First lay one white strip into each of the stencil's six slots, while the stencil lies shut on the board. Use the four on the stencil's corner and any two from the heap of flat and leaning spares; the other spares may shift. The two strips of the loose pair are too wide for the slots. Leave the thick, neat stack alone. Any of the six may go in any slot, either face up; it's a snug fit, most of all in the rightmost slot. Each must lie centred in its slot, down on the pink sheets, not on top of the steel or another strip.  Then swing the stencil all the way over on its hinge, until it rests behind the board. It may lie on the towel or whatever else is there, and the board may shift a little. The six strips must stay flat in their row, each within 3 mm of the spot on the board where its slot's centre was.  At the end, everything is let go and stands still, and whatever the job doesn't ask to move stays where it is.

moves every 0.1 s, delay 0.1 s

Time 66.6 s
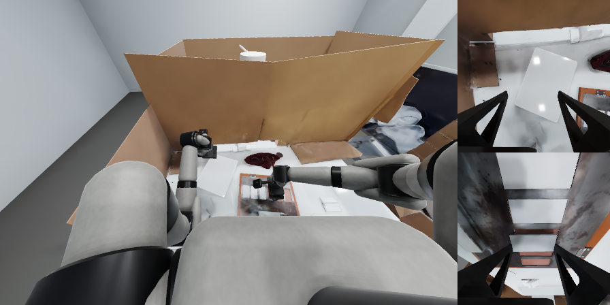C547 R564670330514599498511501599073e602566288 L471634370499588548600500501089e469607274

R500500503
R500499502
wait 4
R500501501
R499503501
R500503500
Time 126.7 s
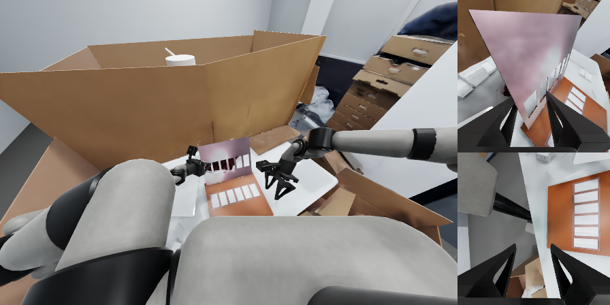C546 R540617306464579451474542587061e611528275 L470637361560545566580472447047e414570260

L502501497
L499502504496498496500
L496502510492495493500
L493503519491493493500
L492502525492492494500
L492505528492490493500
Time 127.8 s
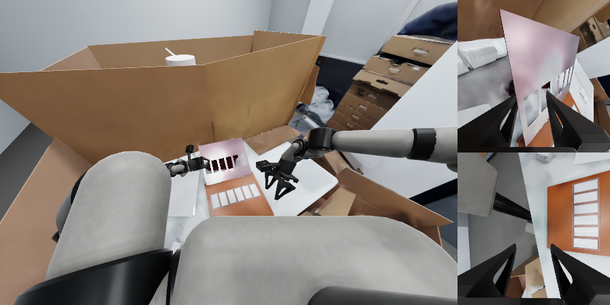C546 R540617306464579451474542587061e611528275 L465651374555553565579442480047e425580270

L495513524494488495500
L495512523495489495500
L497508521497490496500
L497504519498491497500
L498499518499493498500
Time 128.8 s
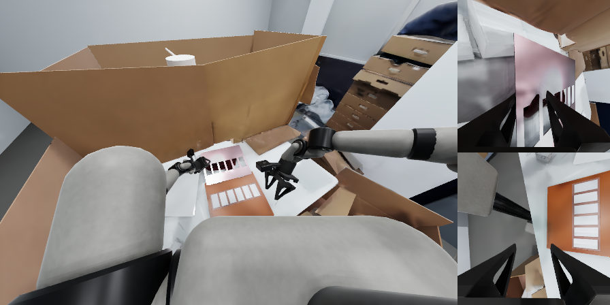C546 R540617306464579451474542587061e611528275 L464665384546558568572432509047e439587280

L486495503
L485496502
L483496501
L483497501
L481496499
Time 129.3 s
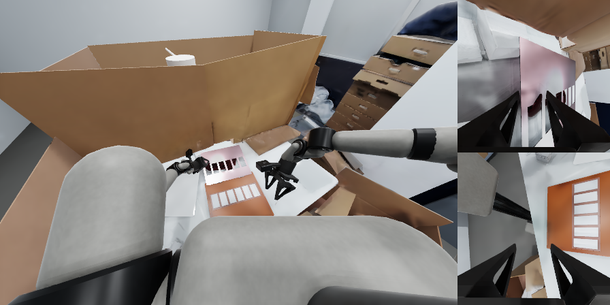C546 R540617306464579451474542587061e611528275 L462665383546557568572432509047e438587280

L478496498
L480487492
L484477489
L488467482500498503500
L488461476499498503500
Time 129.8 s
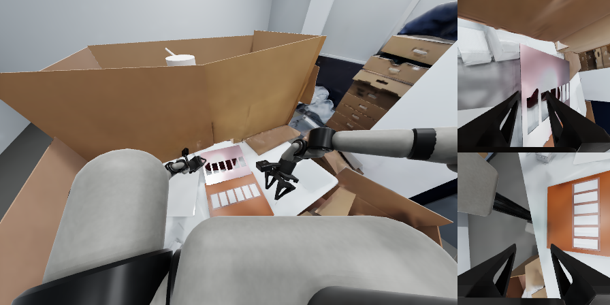C546 R540617306464579451474542587061e611528275 L459657379547556568571430508047e432585274

L488465478499498503500
L486474483500498504500
L488482488500497504500
L489485492500497503500
L489491499500498503500
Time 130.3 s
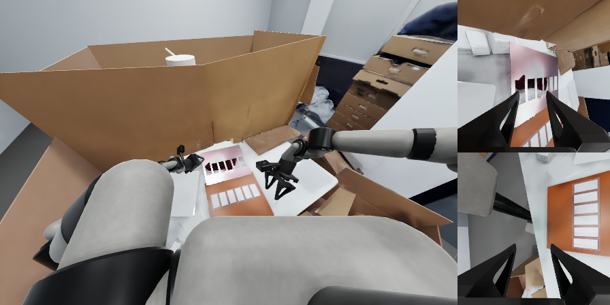C546 R540617306464579451474542587061e611528275 L459643370547557568572431509047e421580262

L489495503500498503500
L490497504501498503500
L490497504501498502500
L491497503501498502500
L490497504501498503500
L492497503
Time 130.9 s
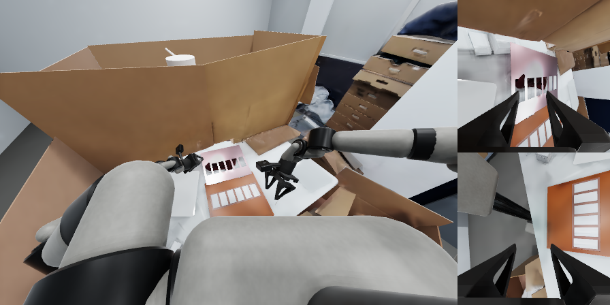C546 R540617306464579451474542587061e611528275 L457642369546557568572431509047e419579261

L496498502
L497498501
hold
hold
hold
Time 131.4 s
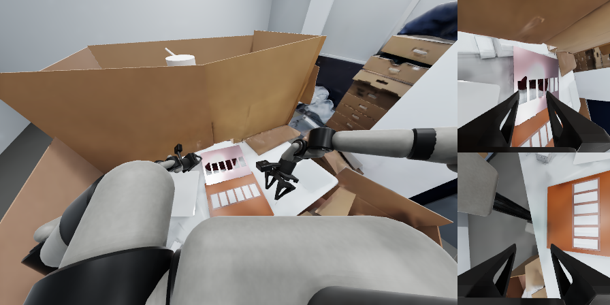C546 R540617306464579451474542587061e611528275 L456642370544557569573432510047e419579261

hold
hold
hold
hold
hold
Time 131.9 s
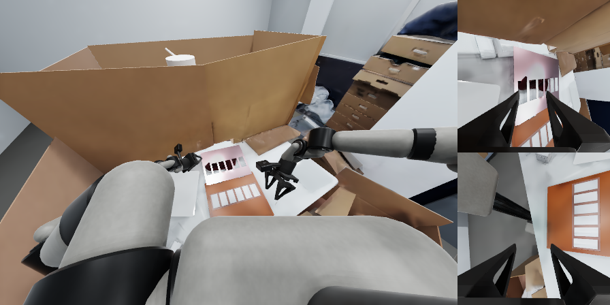C546 R540617306464579451474542587061e611528275 L456641370544558569573432510047e419579261

hold
hold
hold
hold
hold
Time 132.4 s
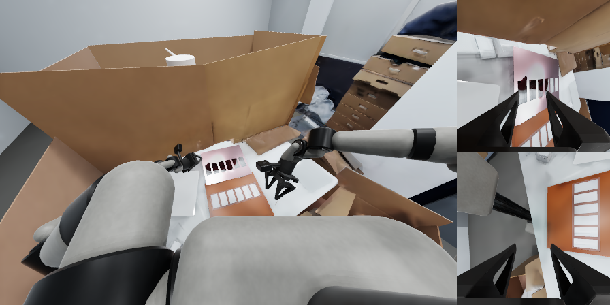C546 R540617306464579451474542587061e611528275 L456641370544558569573432510047e419579261

hold
hold
hold
hold
hold
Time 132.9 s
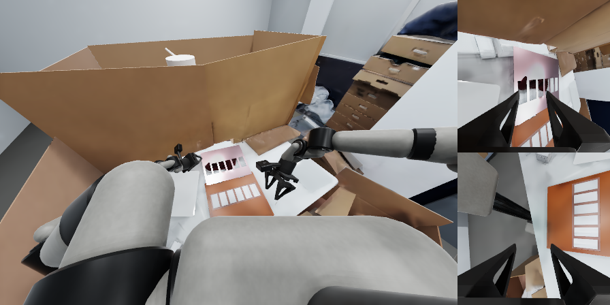C546 R540617306464579451474542587061e611528275 L456641370544558569573432510047e419579261

done
